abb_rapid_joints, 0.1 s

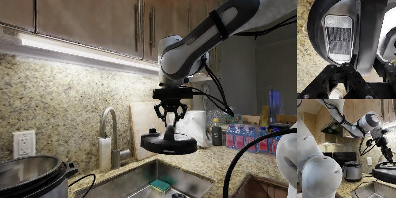R joints -11 -34 1 -148 -15 126 54, 412 -112 280, 20 -26 -94, 82 57 2, 28. Camera 56 408 375, 68 -74 2, -74 -68 -2
MoveAbsJ [-11.1,-34.3,1.5,-147.5,-15.1,126.5,54.3], vmax, fine, tool0;
g_MoveTo 28.1;

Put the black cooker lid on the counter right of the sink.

MoveAbsJ [-14.0,-32.4,-0.9,-147.5,-18.5,130.1,51.6], vmax, fine, tool0;
g_MoveTo 0.0;
